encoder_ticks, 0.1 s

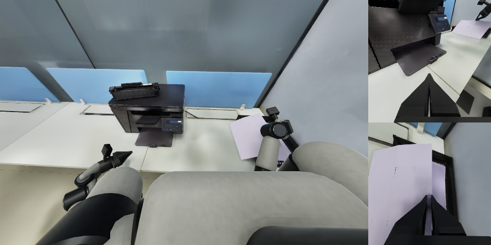R joints 17 2 24 -140 -74 60 -71, 453 -443 135, 58 -37 -72, -6 -91 42, 8. L joints 46 23 52 -118 26 -1 -82, 335 352 68, 69 -67 -26, -69 -72 1, 0. Torso joints 602. Base. Camera 61 60 584, 70 0 -71, 0 -100 0
2243,2076,2325,453,1203,2729,1244,8,2572,2310,2636,700,2349,2035,1111,0,602,0,0,2048

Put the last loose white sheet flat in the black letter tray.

2241,2077,2354,469,1242,2691,1278,0,2572,2310,2636,700,2349,2035,1111,0,602,0,0,2048
